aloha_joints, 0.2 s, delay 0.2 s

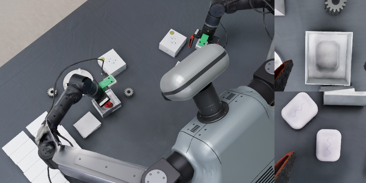R joints 21 112 -72 6 -67 -76, 348 -369 69, -12 32 -94, 94 35 0, 91. L joints -27 149 -82 4 66 30, 451 110 89, -4 -35 -94, -100 9 1, 91. Camera -81 399 1390, 32 -28 -90, -66 -75 0
[-0.479, 2.597, -1.433, 0.072, 1.155, 0.523, 1.00, 0.365, 1.954, -1.256, 0.104, -1.173, -1.320, 1.00]

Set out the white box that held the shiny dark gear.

[-0.435, 2.605, -1.456, 0.107, 1.140, 0.538, 1.00, 0.365, 1.954, -1.256, 0.104, -1.173, -1.320, 1.00]
